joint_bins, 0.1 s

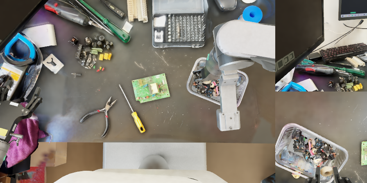R joints 98 47 -118 -118 -13 -23 67, 296 -143 101, -1 0 -100, -9 100 0, 22. L joints 76 26 -29 -126 -35 -17 -19, 261 332 155, 93 -24 -27, -25 -97 -1, 70. Camera 152 -4 855, 15 6 -99, 1 -100 -6

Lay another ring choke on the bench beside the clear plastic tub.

128 128 128 128 128 128 128 55 128 128 128 128 128 128 128 255
